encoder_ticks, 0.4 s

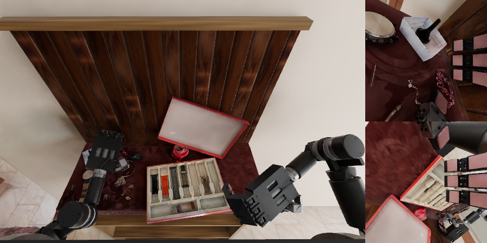R joints 126 -66 -106 -89 -56 -109 77, 327 -221 85, -54 17 -82, 20 98 7, 44, tips -24 92 161, -32 134 162, -35 158 140, -32 177 114. L joints 63 68 144 94 67 -48 107, 579 313 22, 59 -61 -53, -75 -65 -8, 61, tips -24 -98 157, -21 -162 174, -27 -183 149, -27 -200 119. Torso joints 154. Base. Camera 111 0 741, 69 0 -73, 0 -100 0
3487,1297,842,1033,1411,803,2925,44,-24,92,161,-32,134,162,-35,158,140,-32,177,114,2762,2826,3685,3113,2814,1500,3268,61,-24,-98,157,-21,-162,174,-27,-183,149,-27,-200,119,154,0,0,2048

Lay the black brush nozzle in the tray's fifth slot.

3487,1297,842,1033,1411,803,2925,44,-24,92,161,-32,133,161,-34,159,141,-32,178,114,2764,2822,3674,3137,2792,1506,3299,60,-24,-98,156,-21,-162,174,-27,-183,149,-27,-200,119,154,0,0,2048
